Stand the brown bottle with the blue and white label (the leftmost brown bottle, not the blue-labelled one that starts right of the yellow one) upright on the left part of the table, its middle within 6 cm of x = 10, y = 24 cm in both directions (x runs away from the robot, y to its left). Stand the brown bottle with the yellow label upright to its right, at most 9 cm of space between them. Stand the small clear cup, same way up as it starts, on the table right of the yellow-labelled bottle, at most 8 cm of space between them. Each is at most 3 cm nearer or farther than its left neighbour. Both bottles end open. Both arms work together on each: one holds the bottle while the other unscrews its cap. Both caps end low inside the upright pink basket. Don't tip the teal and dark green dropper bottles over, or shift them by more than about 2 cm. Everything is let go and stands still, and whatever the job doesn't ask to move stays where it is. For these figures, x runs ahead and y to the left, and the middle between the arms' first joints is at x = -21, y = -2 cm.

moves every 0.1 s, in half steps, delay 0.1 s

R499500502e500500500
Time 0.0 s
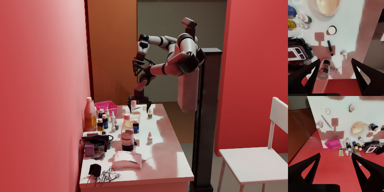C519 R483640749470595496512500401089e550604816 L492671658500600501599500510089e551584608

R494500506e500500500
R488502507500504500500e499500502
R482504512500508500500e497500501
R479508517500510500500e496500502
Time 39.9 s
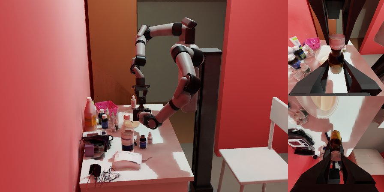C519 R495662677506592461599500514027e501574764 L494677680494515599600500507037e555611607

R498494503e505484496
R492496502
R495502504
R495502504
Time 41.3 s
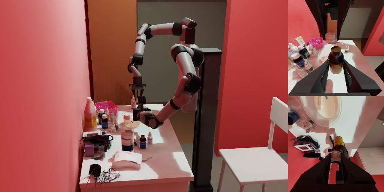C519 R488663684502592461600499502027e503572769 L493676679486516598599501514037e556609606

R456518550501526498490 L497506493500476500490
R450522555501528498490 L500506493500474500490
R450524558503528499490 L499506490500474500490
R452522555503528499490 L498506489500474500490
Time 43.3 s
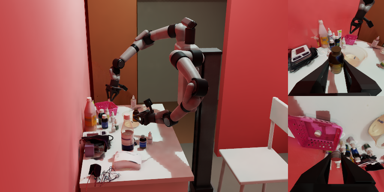C519 R441682737475594479562499421027e507585784 L484680670414513550550502586037e567617607

R476518530502516497490 L542558491502466489490e648606544
R484514518501512498490 L542564491504458491490e658616577
R493508507501506498490 L538562486505452492490e656616609
R499504502 L535560487507452493490e632598627
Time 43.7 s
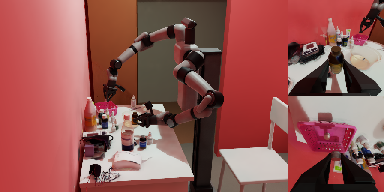C519 R435685743473595483552500415027e506588784 L485686667406513530531503595037e587634615

R502502497 L519546481505456496490
R503502495 L505532467502458501490
R502502497 L505524474500474500490
R502502497 L509526479499478497490e532526576
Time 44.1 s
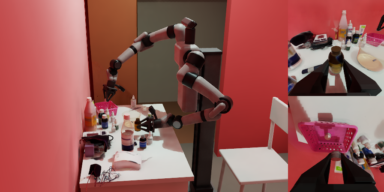C519 R435685744473595483552500415027e505588783 L489694664401514504504499600037e606649637

R502502497 L507524478498480499490e526526577
L509526479501478498490
L508522488501486498490
L503516492498490499490e511514553
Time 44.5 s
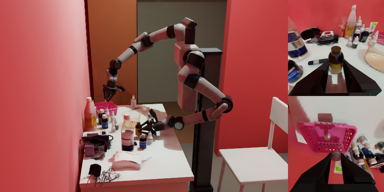C519 R435686743474595483552499415027e505588783 L490699660402516491491499600037e610653649

L501512491499492502490e513514561
L504514493500494500490
L506518494
L503512495498496499490e505506537
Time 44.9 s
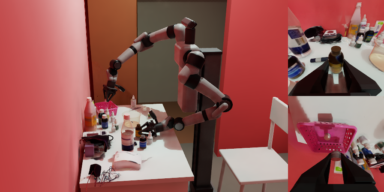C519 R435686743474595483552499415027e505588783 L490701658402515486485499599037e611655657

L502510497e506506542
L503510499
L503514499
L503512499
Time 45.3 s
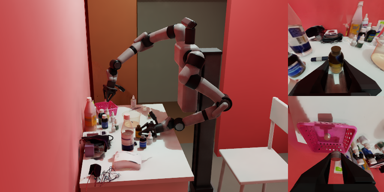C519 R435686743474595483552499415027e505588783 L490702658403515484484499599037e612656662

L502506501
hold
hold
R500518500 L500502500500502500520
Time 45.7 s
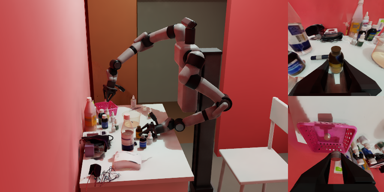C519 R435686743474595483552499415027e505589783 L491703658403516484483500599037e612656662

R501534498 L500502500500502500520
R503560495 L501502498500500500516
R500572493 L502502501e501500510
R500564493
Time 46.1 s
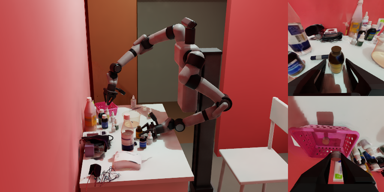C519 R436694743475595484552500415027e504593782 L491703658402516484484500599055e612656662

R501558491
R496554495
R496540495 L500490500
R503528495 L500480500
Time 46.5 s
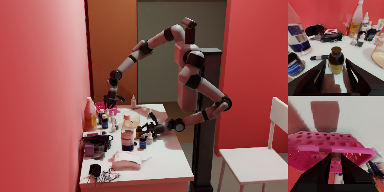C519 R436705743474596485552500414027e502601778 L490703658402515484484500599055e612656661

R496508495498500503514 L499456502500508500500
R492498497498500503510 L498438503500514500500
R494484501499500502508 L495434508500528500500
R496470502 L495438508500536500500
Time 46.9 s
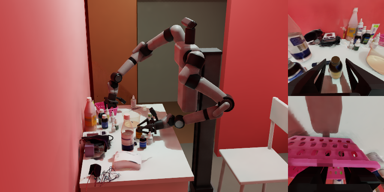C519 R437708742474595484552500414036e502602778 L490693658401514492492500600055e612651649

R501444503 L496456509499536497500
R498422511 L497468512501534498500
R496426521 L497480508501528498500
R505430522 L499480509500528500500
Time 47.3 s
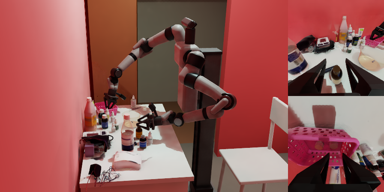C519 R437697740474595482553498415036e504596781 L489685658402515514514500599055e604639625

R517430521 L499478509501530498500
R514436519502502501500 L498486506499526497500
R529456529503508499506 L497494505498530499506e387422436
R528482523502506497506 L502502501501518498506
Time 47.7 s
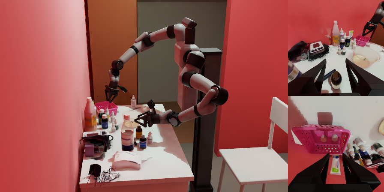C519 R440685742474595483552499414037e507588785 L488680660407513533534500594056e588625608

R515496517 L501506498497506498500
R498498511 L501504498
R499498509 L503504499
R500500507
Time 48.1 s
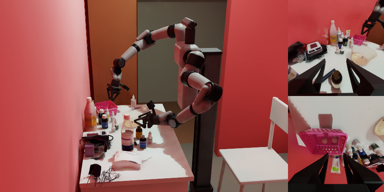C519 R443684743475595484551498414041e509585788 L488681659409514538539501592059e581620605

R498498506
R498500506
R500500507
R501500506
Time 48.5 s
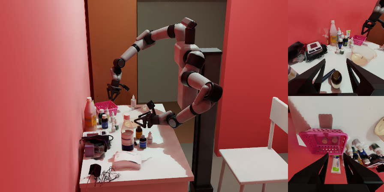C519 R443684743475595484550499414041e509585788 L488681659409514538538500592059e581620605

hold
hold
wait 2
R512500503500502500500 L503498492500508500500
R528502509501504498500 L506496487500516500500
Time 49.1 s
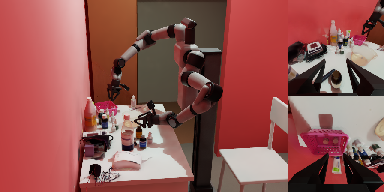C519 R443684744475596484550499413041e510585788 L489681660409514538538499592059e579619604

R550504518502506497500 L499488473493526503500
R560502522501510498500 L497482472493532503500
R557500523501510498500 L509498475495530497500e468452494
R556500524502510497507 L514496471495528497513e483456496
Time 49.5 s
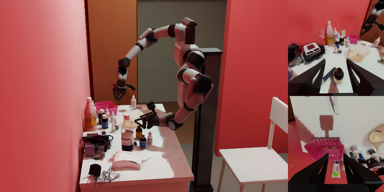C519 R454686748478597487546498411041e514582793 L490680656416515552552499585059e567608601

R557498523502510497507 L512482467496526502513
R564500523502510497500 L514478464494528501508
R540500516501506498500 L512492474495518497500
R538500515501508498500 L517494473493518496514
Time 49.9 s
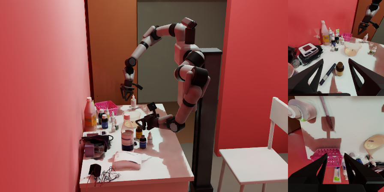C519 R467687752481598490541499409047e521579798 L494678650426517565566500575071e562600601

R551500517501510498500 L526490467495522497513
R567500522501510496500 L529490455491526496508e480460506
R543502518501506498500 L516492472494516498500
R535498516502508501506 L510492480496512499500
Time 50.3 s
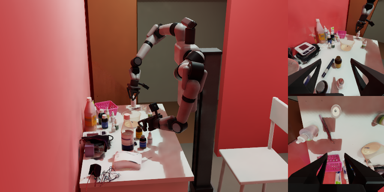C519 R478688756484598492537498407047e527576801 L499677645436522574575500566083e558594602

R550500516501508498506 L512490482498512499500
R561502520501510496500 L514494475497514498500
R540504519501508498500 L509496482497510498500
R524508511502506501500 L504498491
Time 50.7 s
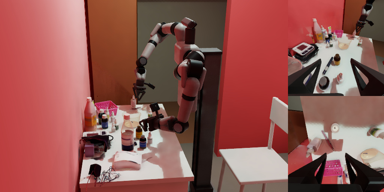C519 R489689760486599494532499405052e532574804 L501676642442523578580499560083e557591602

R522514507 L502498494
R529518507500504500500 L501498496
R526518507 L501498496
R520514506 L501498496
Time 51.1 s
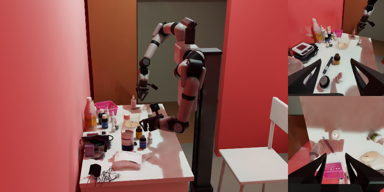C519 R493691762485599495529499404052e535574805 L501676642443523579581499559083e557591602

R513510502500502500500 L501498496
R510510499
R506510499
R506512499
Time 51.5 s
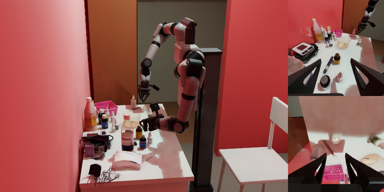C519 R495693763486599495528499404052e535574805 L502675641443523579581500559083e557591602

R504512501
R506512499
R506514499
R503510499
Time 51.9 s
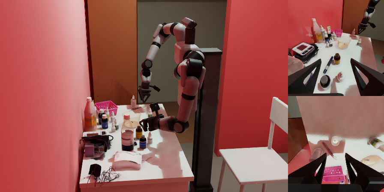C519 R497694763486599495528499404052e535575806 L502675641443523579581500558083e557591602

R502506501
hold
R498504499
R497504498
hold
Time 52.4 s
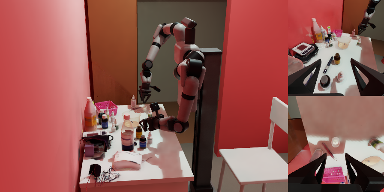C519 R497695763486599495528499404052e535576806 L502675641443523579581500558083e557591602

hold
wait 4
R502510501
R503520502
R508540503
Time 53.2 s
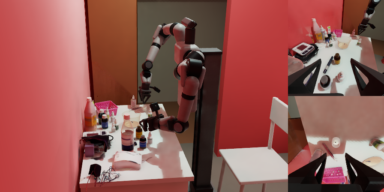C519 R497696764485599495527500404052e534577805 L502675641443523579581500558083e557591602

R511552502
R513552499
R509544497
R505530496
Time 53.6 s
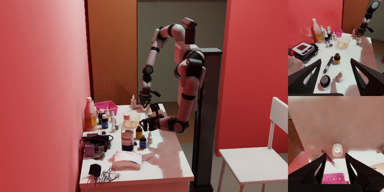C519 R498706765485599496527501404052e531582805 L502675641443523579581500558083e557591602

R503520499
R501508498498500499468
R501504498498500499468
R499500497500500500480
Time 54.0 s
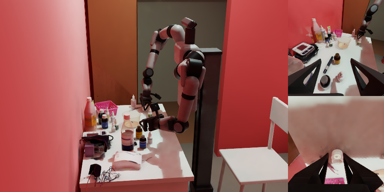C519 R499709765486599496527500404035e529585804 L502675641443523579581500558083e557591602

R501500498500500500492
R502500497498500499492
R502500497498500499492
R501478498
R501458498
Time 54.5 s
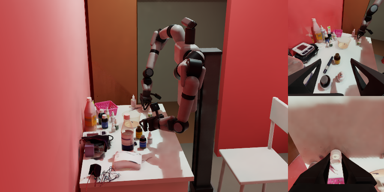C519 R499709765486599496527500404029e530584805 L502675641443523579581500558083e557591602

R497418498
R497392508
R498402511
R496428509
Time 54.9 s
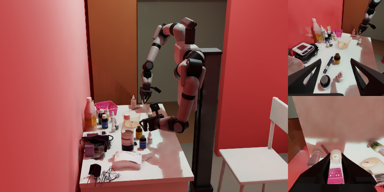C519 R498694763486599494529499404029e535576806 L502675641443523579581500558083e557591602

R500464507
R503486502
R503494502
R503494502
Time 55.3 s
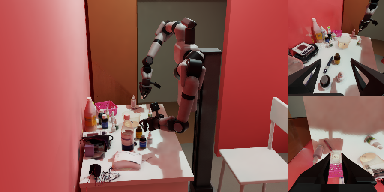C519 R498688763485599495528499404029e540571806 L502675641443523579581500558083e557591602

R502496501
hold
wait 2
R502494487
R500490474
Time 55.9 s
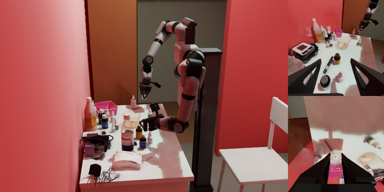C519 R498687763486599495528499404029e540571806 L502675641443523579581500558083e557591602

R498488448500494500490
R496488433500492500490
R493488426497490501490
R492492428499488502490
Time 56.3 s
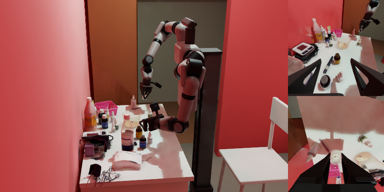C519 R499685755487599495529500404029e537571805 L502675641443523579581500558083e557591602

R492498428502488501490
R495498416497486501490
R498500415497484501490
R499502418498486499490
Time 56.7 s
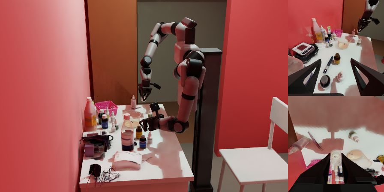C519 R497684742486599495538501407029e529574802 L502675641443523579581500558083e557591602

R496500411497486501490
R496502414497486501490
R497504417498486499490
R495504420498486499490
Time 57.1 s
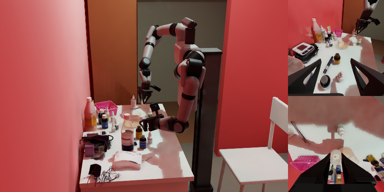C519 R497683726487599493547500411029e519579795 L502675641443523579581500558083e557591602

R496502418500486500490
R500504419498486499490
R500504419498484499490e456540454
R499504421500484500490
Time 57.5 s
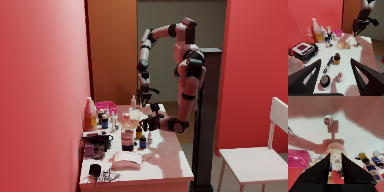C519 R495683711487599492554500416029e510584787 L502675641443523579581500558083e557591602

R503504418499486497490
R503504418499486497490
R499502418498486499490
R501502417498484499490
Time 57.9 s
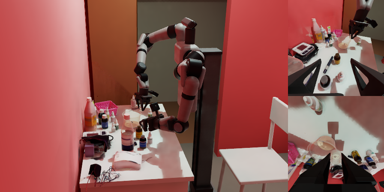C519 R494683697488599491562500421029e503590776 L502675641443523579581500558083e557591602

R502502416498484499490
R501512417498486499490
R502524420498486499490
R506524444498490499490
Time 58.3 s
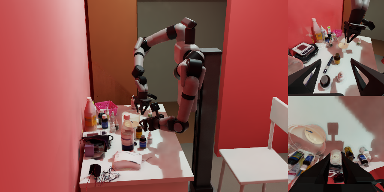C519 R494684682489599490569500428029e498595764 L502675641443523579581500558083e557591602

R507540464498494499490
R501560477
R501566484
R510568488
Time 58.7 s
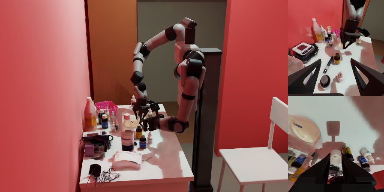C519 R492693676489599491571501430029e497602757 L502675641443523579581500558083e557591602

R509572487
R505560492
R508544491
R504534486
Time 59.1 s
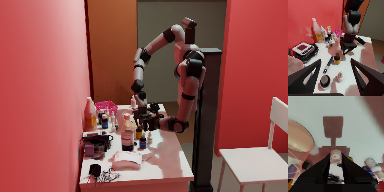C519 R493705677490599491572501430029e498609754 L502675641443523579581500558083e557591602

R502526489
R505516492
R503506488497500501515
R500504488497500501515
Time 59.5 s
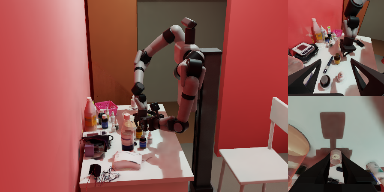C519 R493709676490599491572501431030e498612753 L502675641443523579581500558083e557591602

R502502489497500501512
R503504492
R502504494
R503504492
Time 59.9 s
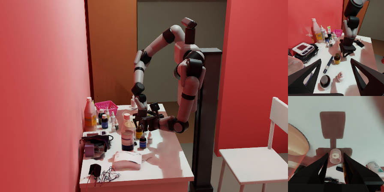C519 R493709676490599491572501431042e498612753 L502675641443523579581500558083e557591602

R502502494
R501478496
R498456499
R501416498500500500516e492460523
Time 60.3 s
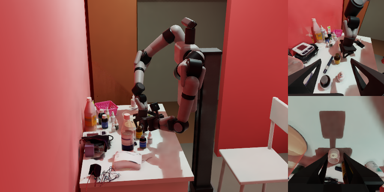C519 R495707674491599489572499431042e498611753 L502675641443523579581500558083e557591602

R491394506502500501516e492444531
R489384510502500501531
R490386512502500504523
R491408511502500504513
